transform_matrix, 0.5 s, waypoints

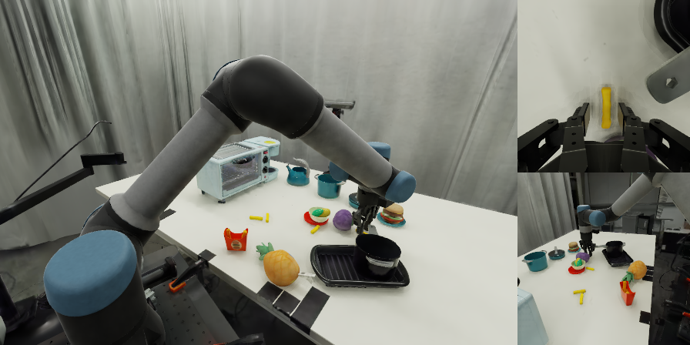R 744 -65 27, 1 0 -100, -100 5 -1, 33. Camera 30 -385 509, 57 74 -36, 79 -62 -1
matrix: -0.047 -0.999 0.012 0.744 -0.999 0.047 -0.004 -0.065 0.003 -0.013 -1.000 0.027; gripper: 0.033

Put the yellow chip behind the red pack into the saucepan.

matrix: -0.047 -0.999 0.007 0.741 -0.999 0.047 -0.005 -0.066 0.004 -0.007 -1.000 0.023
